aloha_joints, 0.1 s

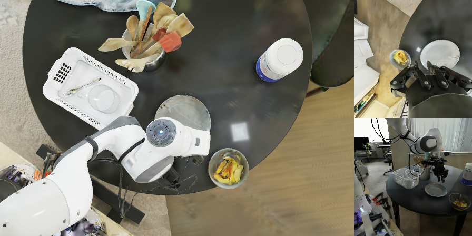R joints -15 10 -12 -125 -16 143 1, 514 -295 169, 3 -26 -97, 25 94 -24, 36. Camera 506 -248 1385, 5 4 -100, 57 -82 0
[-0.254, 0.183, -0.214, -2.188, -0.279, 2.501, 0.023, 0.41]

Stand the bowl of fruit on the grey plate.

[-0.320, 0.413, -0.201, -1.957, -0.230, 2.457, -0.130, 0.41]
